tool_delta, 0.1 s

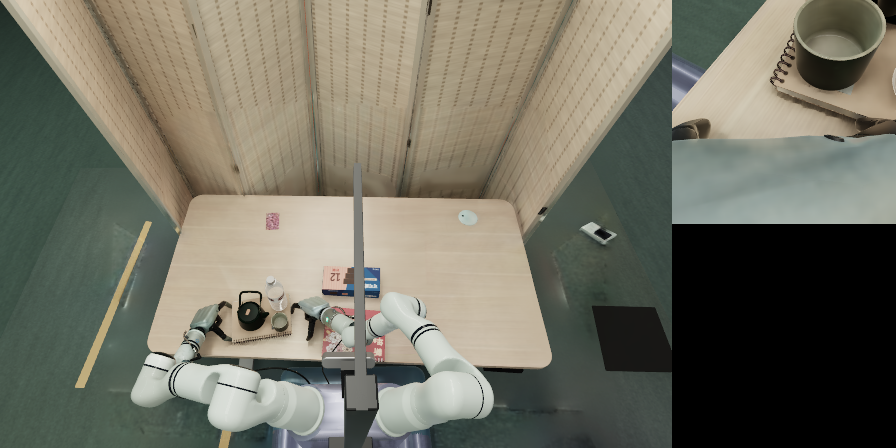R -143 1324 470, -57 71 -42, -51 10 86, 104, tips -17 62 144, -22 154 144, -29 68 88, -42 76 74, -56 79 64. L -393 1334 481, 57 82 6, -14 2 99, 105, tips -12 63 143, -2 158 145, 13 72 90, 29 80 81, 45 84 69. Camera 1348, -1 83 56, 100 2 0

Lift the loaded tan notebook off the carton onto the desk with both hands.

R503500508502501498501i500500500 L489500507500497502500t500500500
